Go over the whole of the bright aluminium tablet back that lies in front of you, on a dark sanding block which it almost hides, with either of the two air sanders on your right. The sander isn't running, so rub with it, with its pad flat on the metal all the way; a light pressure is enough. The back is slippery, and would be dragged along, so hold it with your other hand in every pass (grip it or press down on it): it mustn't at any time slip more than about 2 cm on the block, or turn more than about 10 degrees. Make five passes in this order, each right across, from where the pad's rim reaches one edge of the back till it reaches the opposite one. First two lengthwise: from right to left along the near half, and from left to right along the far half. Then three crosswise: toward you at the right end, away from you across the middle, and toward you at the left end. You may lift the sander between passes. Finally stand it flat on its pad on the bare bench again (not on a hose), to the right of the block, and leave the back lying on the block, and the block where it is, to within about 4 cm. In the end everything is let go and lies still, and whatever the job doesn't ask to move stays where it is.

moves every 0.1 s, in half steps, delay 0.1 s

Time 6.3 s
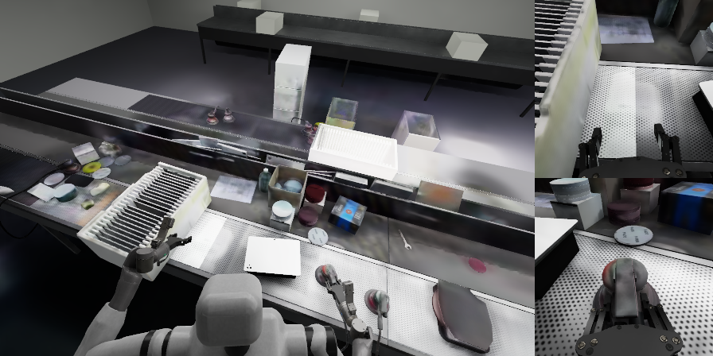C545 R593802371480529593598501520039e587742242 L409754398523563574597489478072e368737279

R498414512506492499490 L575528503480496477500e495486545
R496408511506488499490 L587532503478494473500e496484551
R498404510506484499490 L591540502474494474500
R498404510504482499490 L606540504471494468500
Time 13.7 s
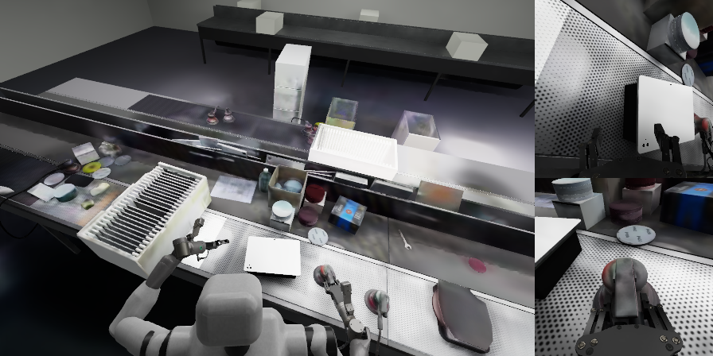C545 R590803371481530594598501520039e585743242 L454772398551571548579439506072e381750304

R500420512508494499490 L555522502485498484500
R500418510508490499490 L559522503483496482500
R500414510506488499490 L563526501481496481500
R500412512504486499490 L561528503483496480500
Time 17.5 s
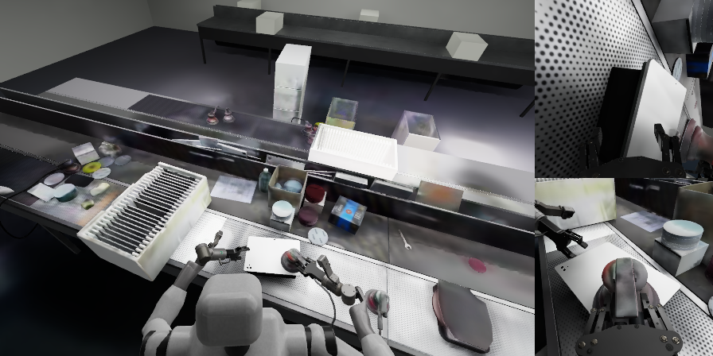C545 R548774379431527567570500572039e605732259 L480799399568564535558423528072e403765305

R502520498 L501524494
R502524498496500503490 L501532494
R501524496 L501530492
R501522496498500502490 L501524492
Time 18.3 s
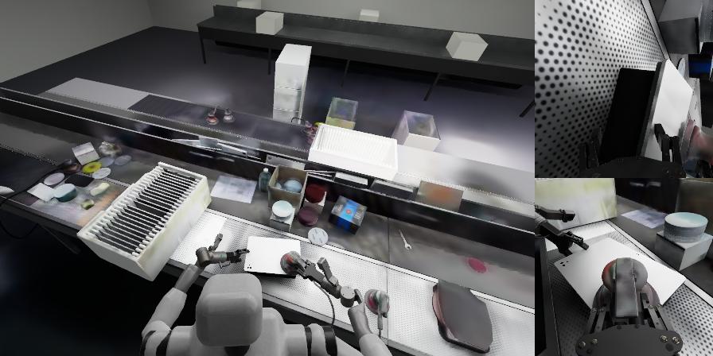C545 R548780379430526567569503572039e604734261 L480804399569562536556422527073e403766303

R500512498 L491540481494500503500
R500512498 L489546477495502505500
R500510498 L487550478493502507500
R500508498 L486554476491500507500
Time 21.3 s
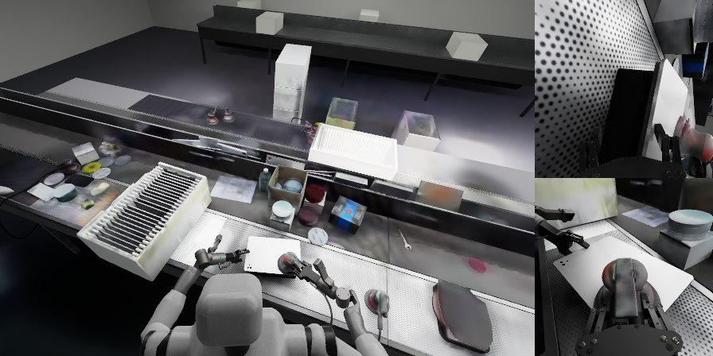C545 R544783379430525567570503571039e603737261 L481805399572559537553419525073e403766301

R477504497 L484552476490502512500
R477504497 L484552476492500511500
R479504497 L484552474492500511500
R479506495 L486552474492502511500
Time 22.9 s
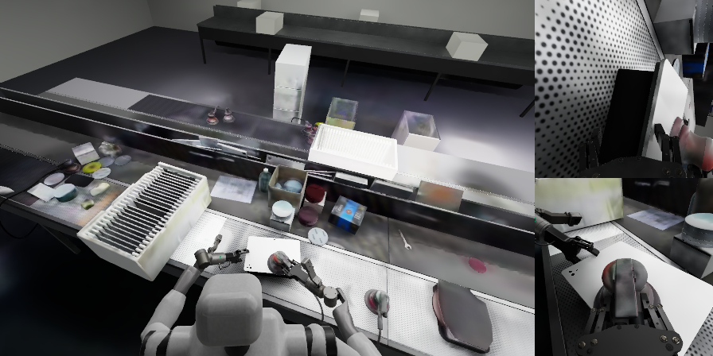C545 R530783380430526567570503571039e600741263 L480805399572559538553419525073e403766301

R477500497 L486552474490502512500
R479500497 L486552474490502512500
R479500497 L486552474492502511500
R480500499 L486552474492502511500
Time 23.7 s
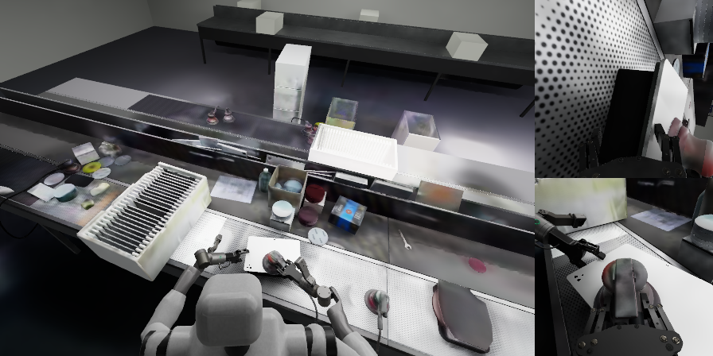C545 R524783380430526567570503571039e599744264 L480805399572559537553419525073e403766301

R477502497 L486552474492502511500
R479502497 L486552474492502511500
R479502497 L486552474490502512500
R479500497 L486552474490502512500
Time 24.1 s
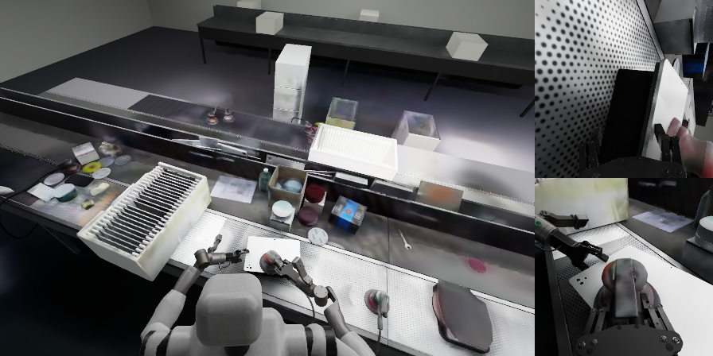C545 R520783381430525567570503571039e598746264 L480805399572559537553419525073e403766301

R477500495 L486552474492502511500
R477496493 L486552474492502511500
R478498491 L486552474491502509500
R479498493 L486552474489502510500
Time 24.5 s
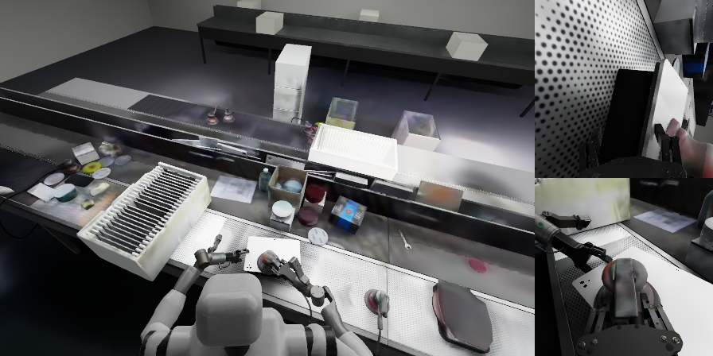C545 R517783380430526567570503571039e597747265 L480805399572559537553419525073e403766301

R479500493 L486552474490502512500
R479500493 L486552474490502512500
R479500493 L486552474492502511500
R479502493 L486552474492502511500
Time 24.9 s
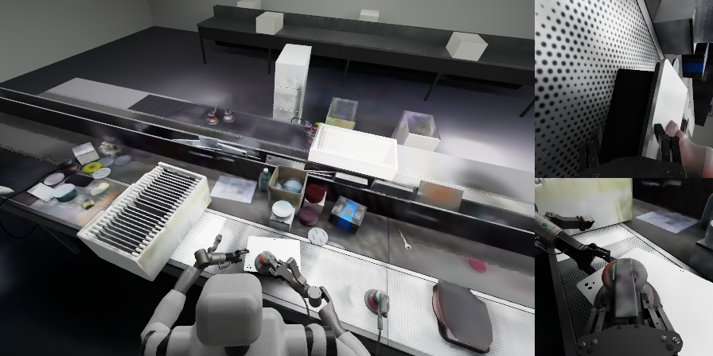C545 R513783380430526567570503571039e595748265 L480805399572559537553419525073e403766301

R479502493 L486552474492502511500
R476498491 L486552474490502512500
R476500491 L486552474490502512500
R476500491 L486552474492502511500
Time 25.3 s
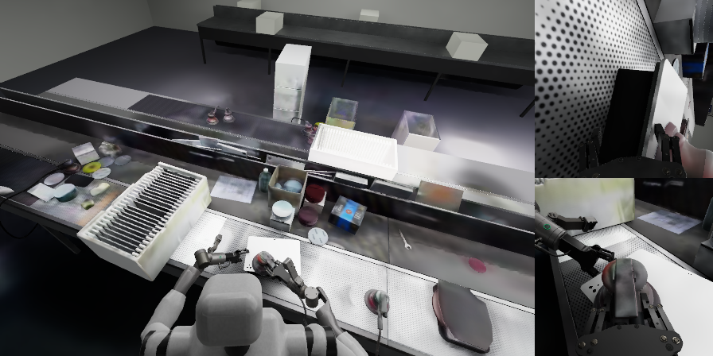C545 R510783379430526567570503571039e594750265 L480805399572559537553419525073e403766301

R479500493 L486552474492502511500
R478500491 L486552474492502511500
R478502491 L486552474490502512500
R478502491 L486552474490502512500
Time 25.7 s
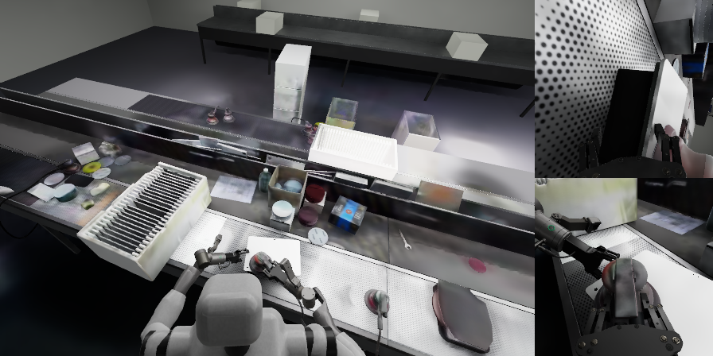C545 R507783378430525567570503571039e593751265 L480805399572559537553419525073e403766301

R485502492 L486552474490502512500
R487502492 L486552474492502511500
R485502494 L486552474492502511500
R483504492 L486552474492502511500
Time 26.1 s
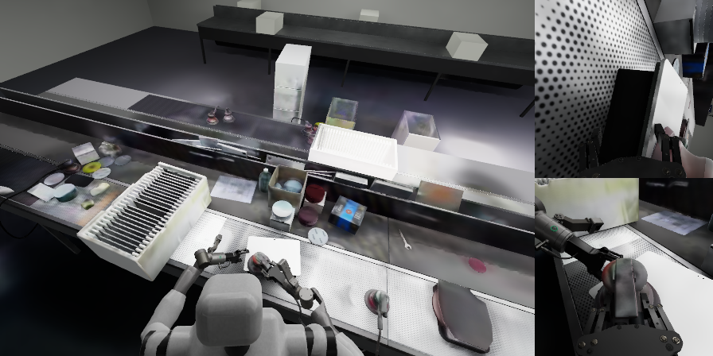C545 R505783378430525567570503571039e592752265 L480805399572559537553419525073e403766301

R485504492 L486552474490502512500
R487504492 L486552474490502512500
R487504492 L486552474492502511500
R487504492 L486552474492502511500
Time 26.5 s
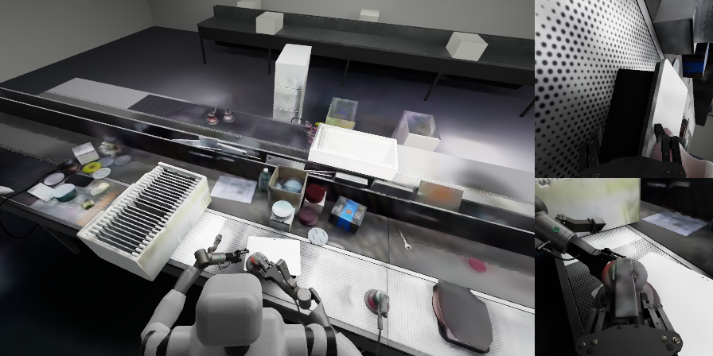C545 R503783378430525567570503571039e591753265 L480805399572559537553419525073e403766302

R487504492 L486552474492502511500
R487504492 L486552474490500512500
R487504492 L486552474490500512500
R485502492 L486552474492502511500
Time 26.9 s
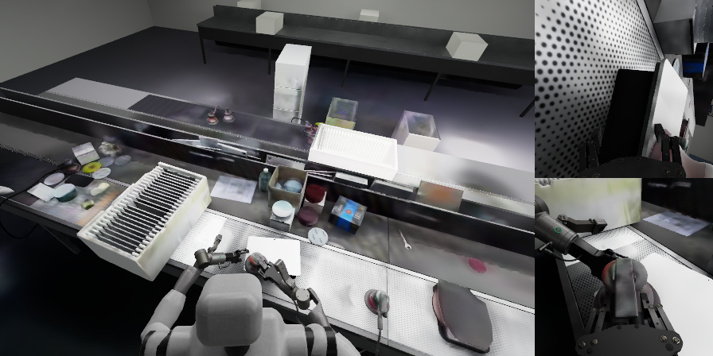C545 R501783377430525567570503571039e590754265 L480805399572559537553419525073e403766301

R489502494 L486552474492502511500
R489502494 L486552474492502511500
R489502492 L486552474490502512500
R487502492 L486552474490502512500
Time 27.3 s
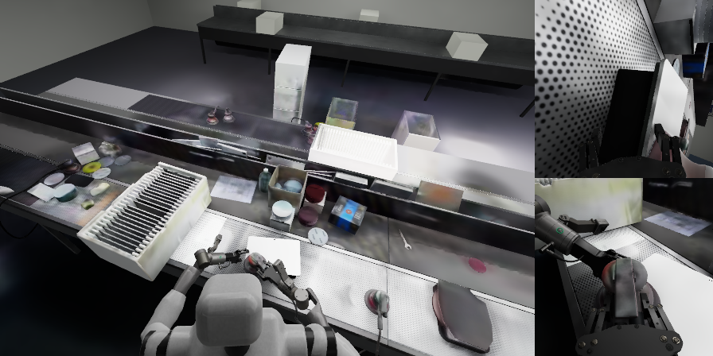C545 R500783377430525567570503571039e590754266 L480805399572559537553419525073e403766301

R487504492 L486552474490502512500
R489504494 L486552474492502511500
R493504495 L486552474492502511500
R495504495 L486552474492502511500
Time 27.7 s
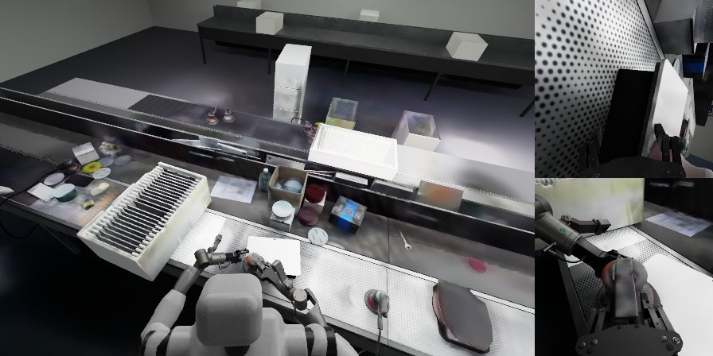C545 R498783377430525567570503572039e589755266 L480805399572559537553419525073e403766301

R495502495 L486552474489502510500
R495502495 L486552474489502510500
R500500500 L486552474492502511500
L486552476492502511500
L486552474492502511500
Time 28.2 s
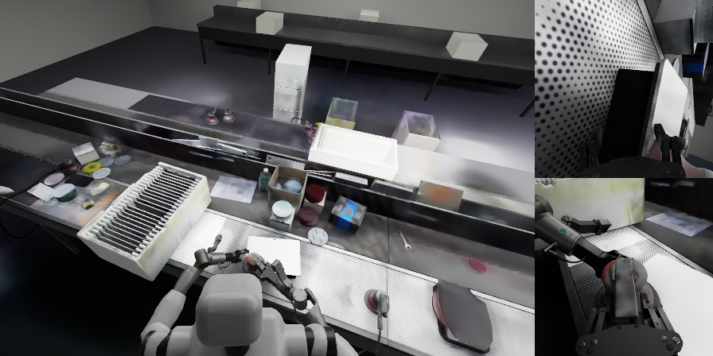C545 R498783377430525567570503572039e589755266 L480805399572559537553419525073e403766301

L486552474490502512500
L486552474490502512500
L486552474492502511500
L486552474492502511500
L486552474492502511500
L486552474490502512500
L486552474490502512500
L486552474492502511500
L486552474492502511500
R502492500502502500490 L486552474492502511500
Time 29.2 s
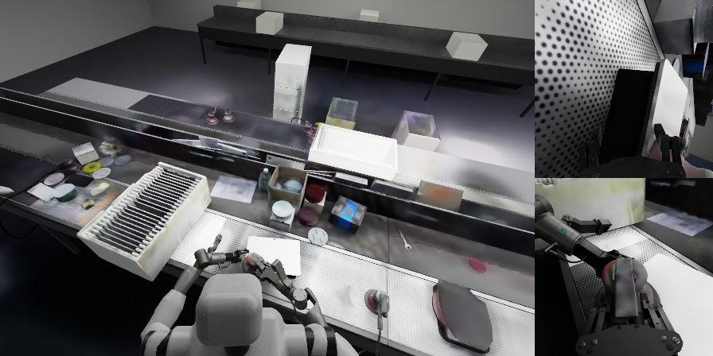C545 R498783377430526566569504572039e589754266 L480805399572559537553419525073e403766301

R502484498 L486552474490500512500
R508470501506502497490 L486552474490500512500
R513456506508502497490 L486552474492502511500
R536456527508502499490 L486552476492502511500
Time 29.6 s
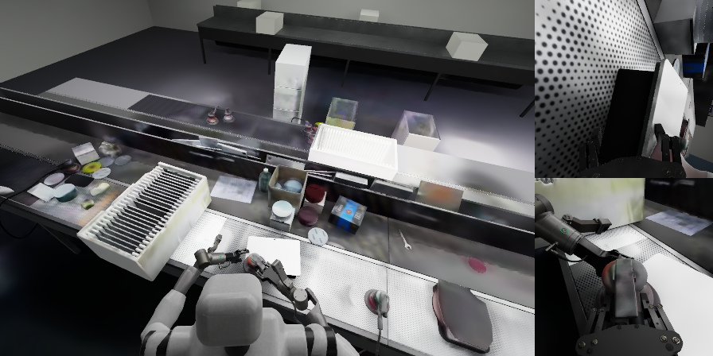C545 R499781376431527567570502572039e590754265 L480805399572559537553419525073e403766301

R557466542 L486552474492502511500
R565480569 L486552474489502510500
R557480584506502499490 L486552474489502510500
R531480598506502499490 L486552474492502511500
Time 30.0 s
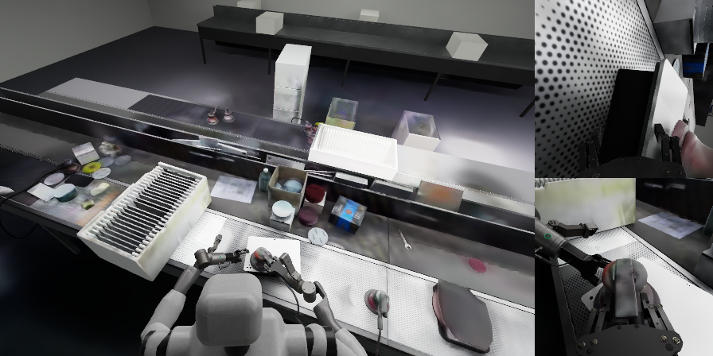C545 R509778384431527567570502572039e593752270 L480805399572559537553419525073e403766301

R510482606506502499490 L486552476492502511500
R476480593508502501490 L486552474492502511500
R456480582508502501490 L486552474490502512500
R450488558506500501490 L486552474490502512500
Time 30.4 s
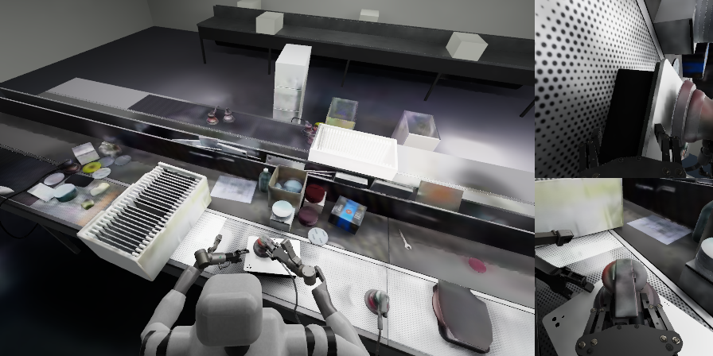C545 R509778402432528568570500571039e589758283 L480805399572559537553419525073e403766301

R458494547508500501490 L486552474490502512500
R474504528 L486552474492502511500
R484506515 L486552474492502511500
R493504509 L486552474492502511500
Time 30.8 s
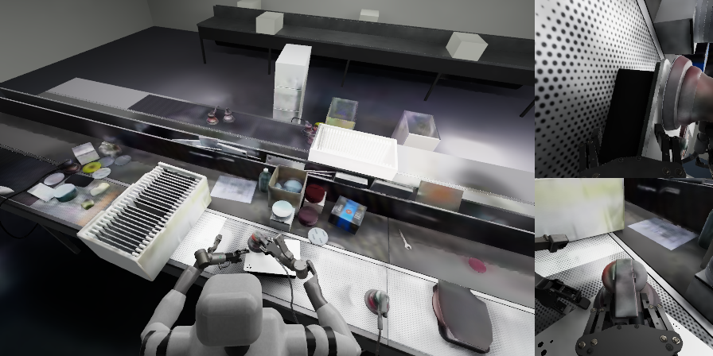C545 R502781408432527568570498571039e583761291 L480805399572559537553419525073e403766301

R497502509 L486552474490502512500
R497502507 L486552474490502512500
R499504504 L486552474492502511500
R499502504 L486552474492502511500
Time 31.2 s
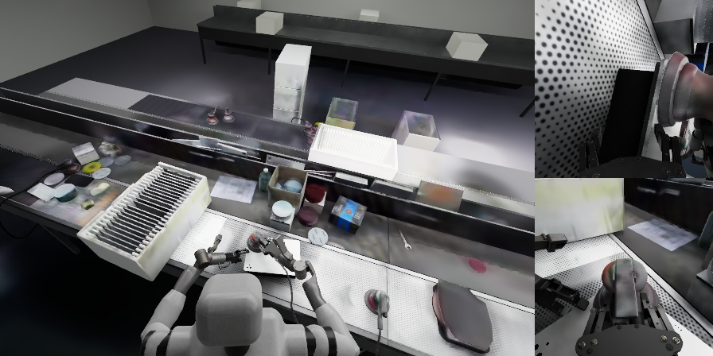C545 R502782409431525568570498571039e582762291 L480805399572559537553419525073e403766301

L486552474492502511500
L486552474490502512500
L486552474490502512500
L486552474492502511500
L486552474492502511500
L486552474492502511500
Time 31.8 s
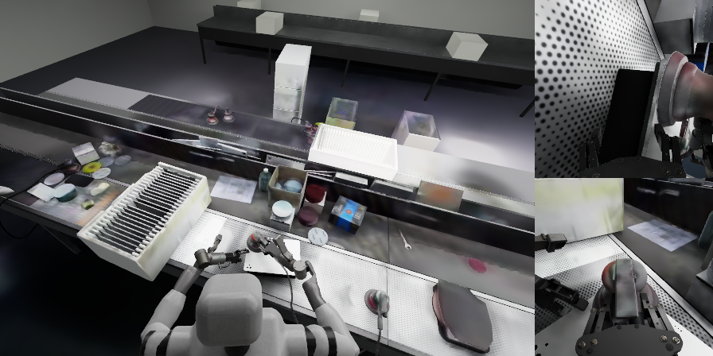C545 R501782409431525568570498571039e582762291 L480805399572559537553419525073e403766301

L486552474490500512500
R506500499 L486552474490500512500
R512498496 L486552474492502511500
R518498495 L486552476492502511500
R520498497 L486552476492502511500
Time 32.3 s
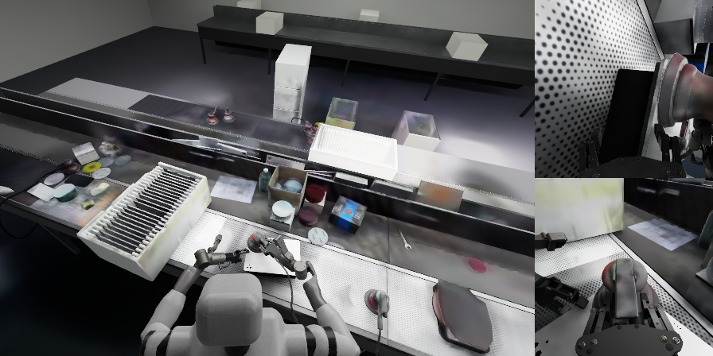C545 R502783409431525568570498572039e583762291 L480805399572559537553419525073e403766301

R520496497 L486552474489502510500
R520496497 L486552474489502510500
R520496499 L486552476492502511500
R520496499 L486552476492502511500
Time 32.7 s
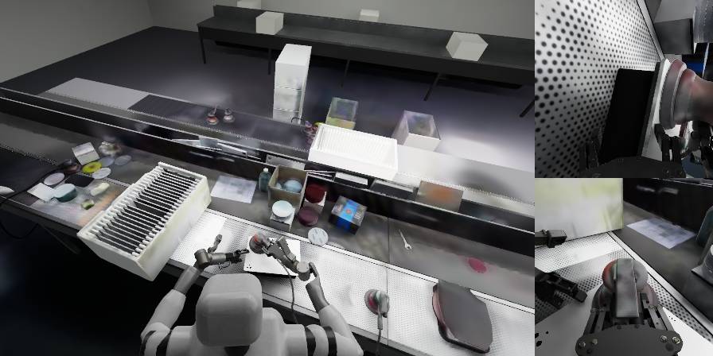C545 R506783407431525568570498572039e584761289 L480805399572559537553419525073e403766301

R522496499 L486552476492502511500
R522498499 L486552476490500512500
R522498499 L486552476490500512500
R520498499 L486552476492502511500
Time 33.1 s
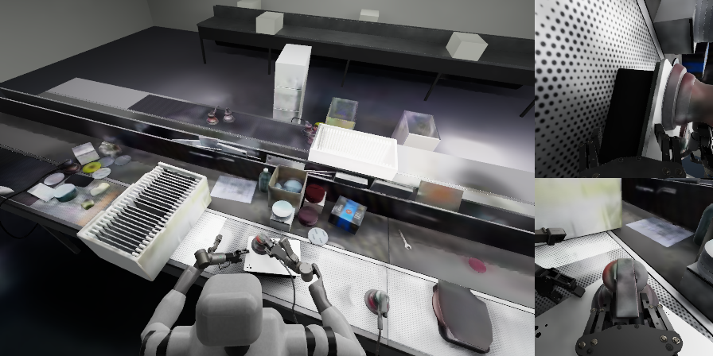C545 R509783406431525568570498572039e586760287 L480805399572559537553419525073e403766301

R522498499 L484552476492502511500
R522498497 L484552476492502511500
R522498499 L484552476490500512500
R522498499 L484552476490500512500
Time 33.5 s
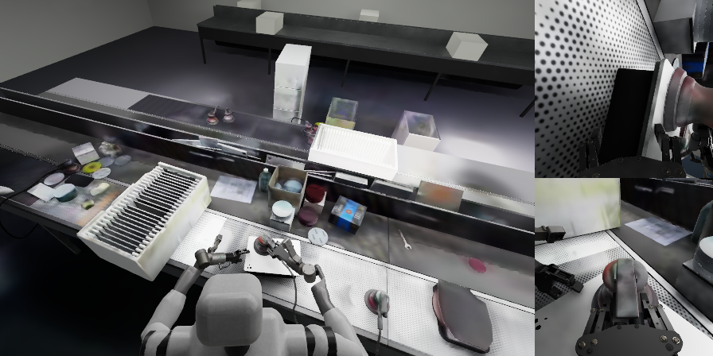C545 R512783405431525568570498572039e588758285 L481805399572559537553419525073e403766301

R522498499 L484552476492502511500
R522498499 L484552476492502511500
R522498499 L484552476492500511500
R522498499 L484552476490500512500
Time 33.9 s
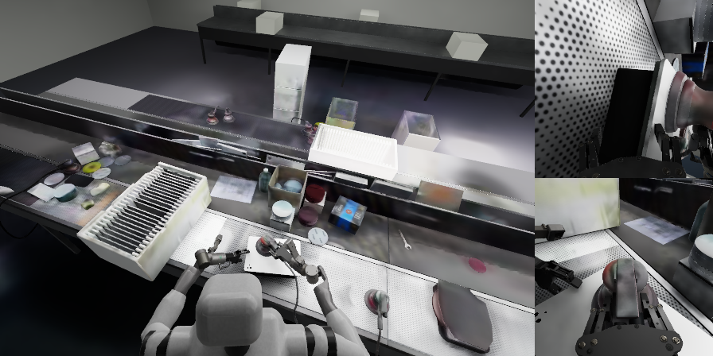C545 R515783404431525568570498572039e589757284 L481805399572558537553419525073e403766301

R524498498 L484552476490500512500
R524498498 L482552476492502511500
R522498501 L482552476492502511500
R523498503 L482552476492502511500
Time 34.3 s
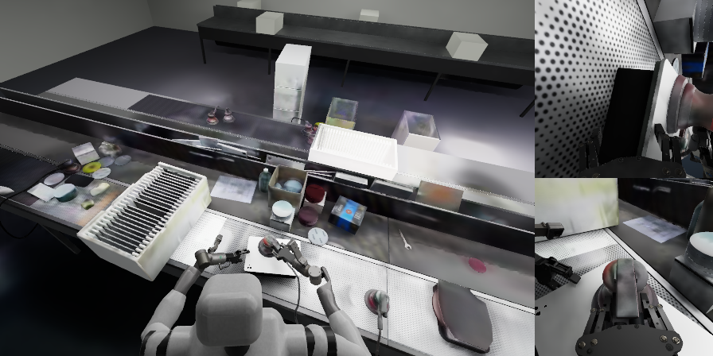C545 R518783403431525568570498572039e591756283 L481805399572558537553419525073e403766301

R525498502 L482552476490500512500
R525498504 L482552476490500512500
R525498504 L482552476492502513500
R525498504 L482552476492502513500
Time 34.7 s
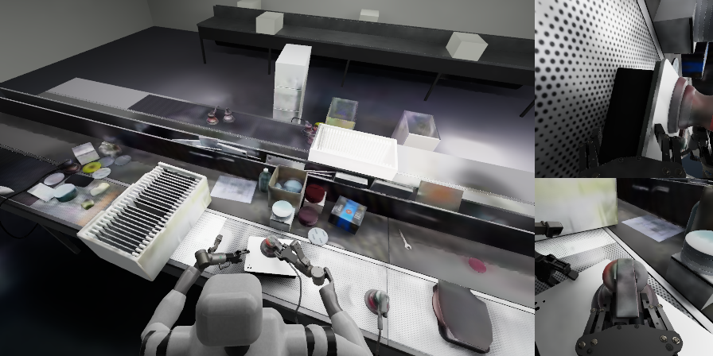C545 R521783402431525568569498572039e592755282 L481805399572558537553419525073e403766301

R525498504 L482550476492502513500
R525496504 L482552476492500511500
R527496504 L482552476492500511500
R527496504 L482552476492502511500
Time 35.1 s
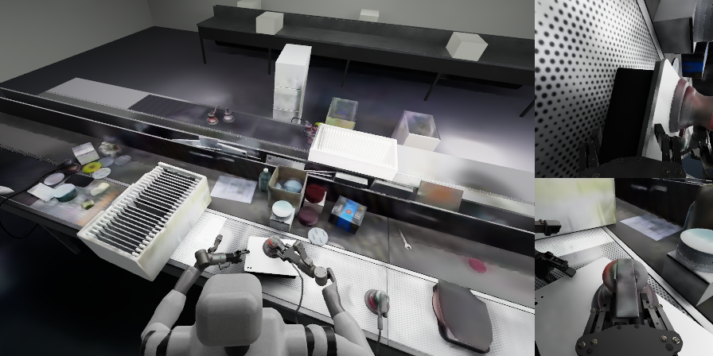C545 R525783402431525568569498572039e593754281 L481805399572558537553419525073e403766301

R525498504 L482552476490502514500
R523498505 L482552476490502514500
R525498504 L482552476492502511500
R527498504 L482552476492500511500
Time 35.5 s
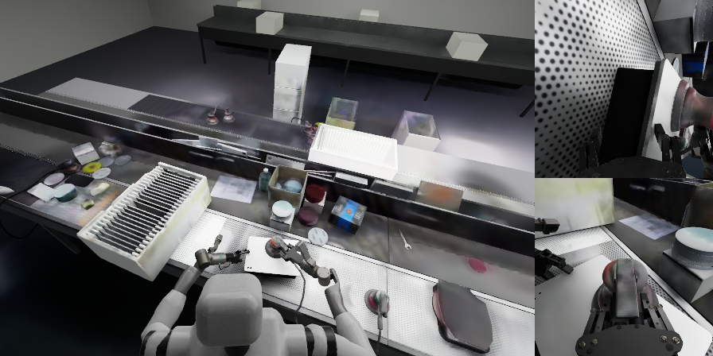C545 R528783402431525568569498572039e594753280 L481805399572559537553419525073e403766301

R527498504 L482552476492500511500
R525500504 L482552476490500512500
R525500504 L482552476490502512500
R527500504 L480552477492502511500
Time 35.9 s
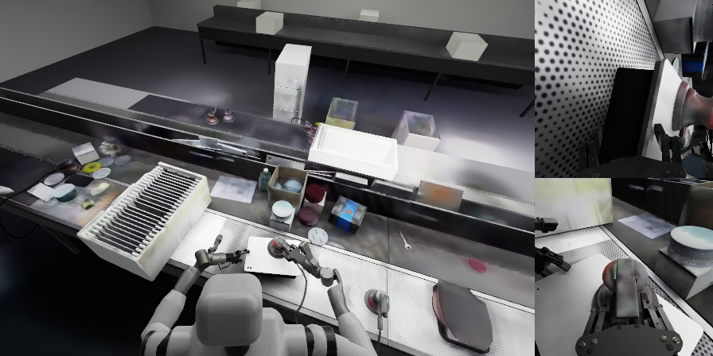C545 R531783402431525567569498572039e595752280 L481805399572558537553419525073e403766301

R527500504 L480552477492500513500
R527500504 L480552477492500513500
R527496504 L480552477490500512500
R527496504 L480552477490502512500
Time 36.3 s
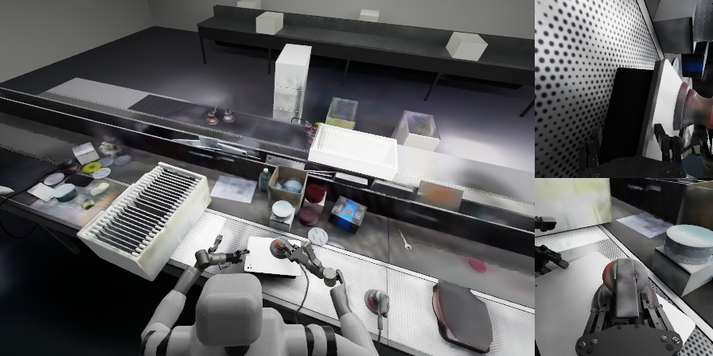C545 R535783401431525567569498572039e596751279 L481805399572558537553419525073e403766301

R527496504 L481552479492502511500
R525498504 L481552479492502513500
R525498506 L481552479492500513500
R527498506 L481552479492500513500
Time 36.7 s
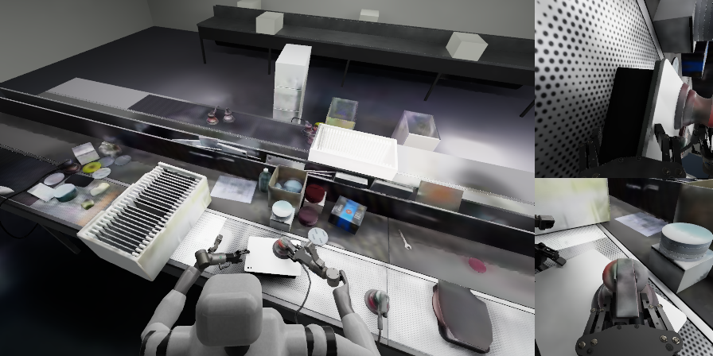C545 R538783401431525567569498572039e597750279 L481805398572558537553419525073e403766301

R527498506 L480552477490500514500
R527498504 L480552477490500512500
R527498504 L481552479492500511500
R527500504 L481552479492500511500
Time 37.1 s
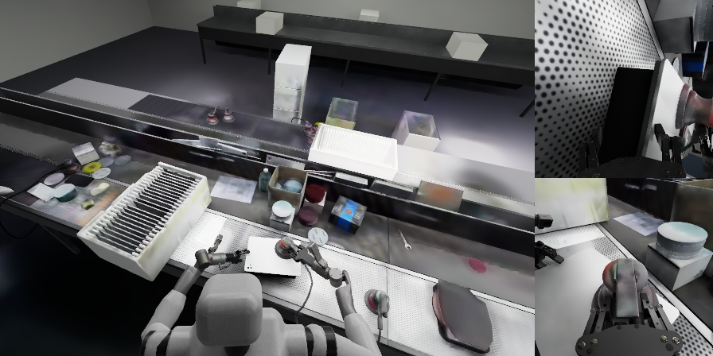C545 R542783401431525567569498572039e598749278 L481805398572559537553419525073e403766301

R521496505 L481552479492500511500
R519496505 L481552479492500511500
R521496505 L481552479492500511500
R519496505 L481552479490500512500
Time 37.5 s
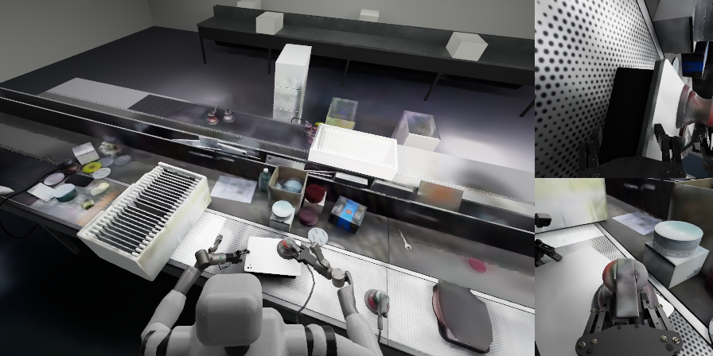C545 R544783401431525567569498572039e599748278 L481805398572558537553419525073e403766301

R519498505 L481552479490500512500
R519498503 L481552479492500511500
R519498505 L481552479492502513500
R517498506 L481552479492502513500
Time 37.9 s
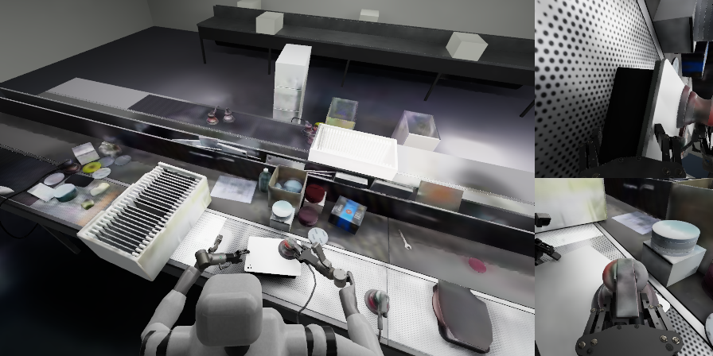C545 R546783401431525568569498572039e599748278 L481805398572558537553419525073e403766301

R517498506 L481552479490500512500
R519498505 L481552479490500512500
R519498505 L481552479492500511500
R519498505 L481552479492500513500
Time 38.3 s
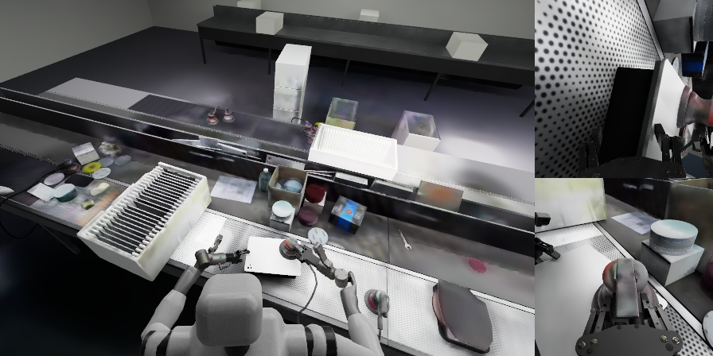C545 R547783400431525567569498572039e599747278 L481805398572558537553419525073e403766301

R517500504 L481552479492500513500
R517500504 L481552479492500511500
R517498504 L481552479490500512500
R519500505 L481552479490500512500
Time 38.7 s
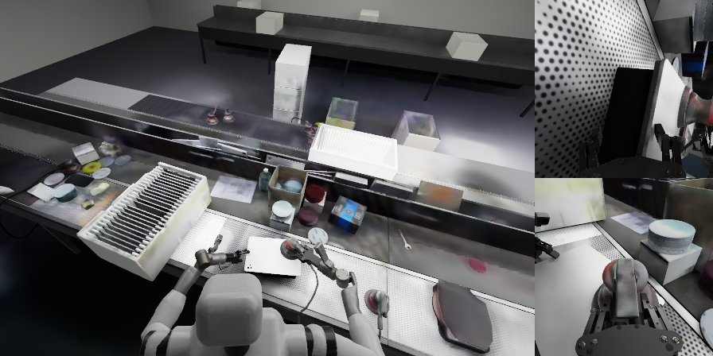C545 R549783400431525568569498572039e600747278 L481805398572558537553419525073e403766301

R519498505 L481552479492500511500
R515498506 L481552479492500513500
R513498506 L481552479492500513500
R511498504 L481550479492500511500
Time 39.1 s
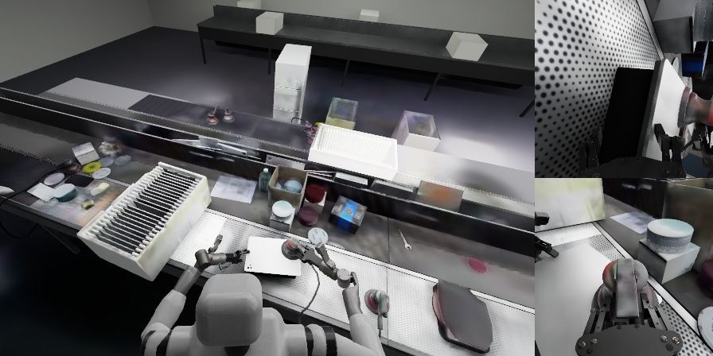C545 R550783400431525567569498572039e600747278 L481805398572558537553419525073e403766301

R511498504 L481552479490500512500
R507496505 L481552479490500512500
R500500500500500500490 L481552479492500511500
L481552479492502513500
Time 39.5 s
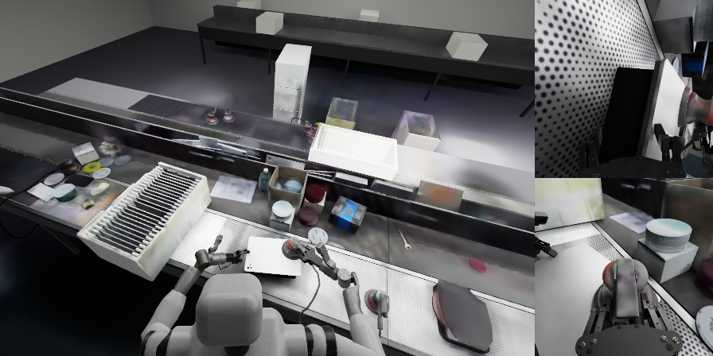C545 R551783400431525568570498572039e600747278 L481805398572558537553419525073e403766301

L481552479492502511500
L481552479492500511500
L481552479490500514500
L481550479490500514500
L481550479492500513500
